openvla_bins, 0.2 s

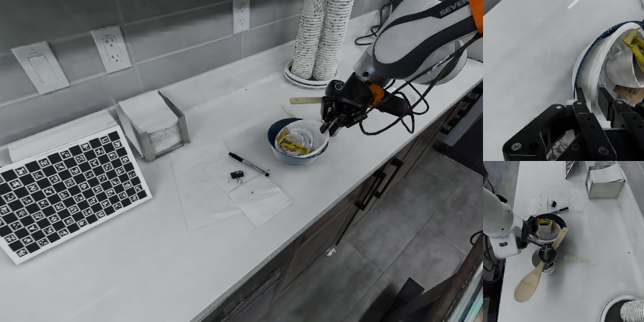R 244 -89 733, -35 65 67, -94 -24 -25, 23. Camera 570, 1 -68 -73

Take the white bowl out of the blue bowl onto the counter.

127 130 130 128 128 128 68
